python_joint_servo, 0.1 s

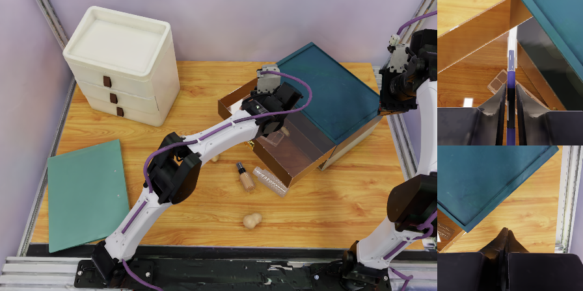R joints -11 97 108 -73 -4 -6, 363 -370 267, 48 -3 -88, -6 -100 0, 0. L joints -49 141 126 -28 -43 -35, 477 -90 127, 86 4 -51, 7 -100 4, 10. Camera -155 30 960, 51 1 -86, 2 -100 0
right.servo_j([-0.194, 1.697, 1.888, -1.270, -0.068, -0.113])
right.gripper.move(0.000)
left.servo_j([-0.849, 2.457, 2.196, -0.497, -0.747, -0.618])
left.gripper.move(0.010)

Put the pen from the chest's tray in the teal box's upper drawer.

left.servo_j([-0.860, 2.457, 2.146, -0.467, -0.781, -0.626])
left.gripper.move(0.003)
